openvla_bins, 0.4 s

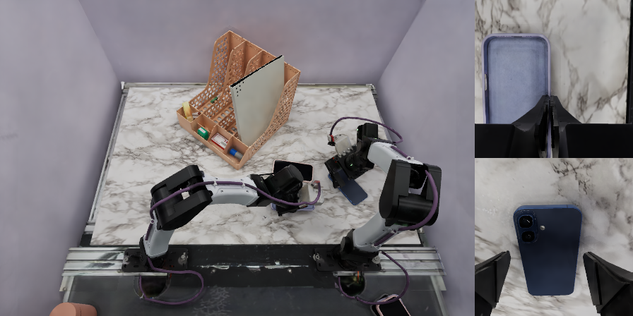R 391 73 1033, -14 28 95, 85 -46 26, 84. L 193 172 954, 70 35 62, 0 87 -50, 1. Camera 958, 1 -50 -87

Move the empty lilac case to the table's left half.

115 123 122 135 110 122 254 124 165 120 128 124 121 0
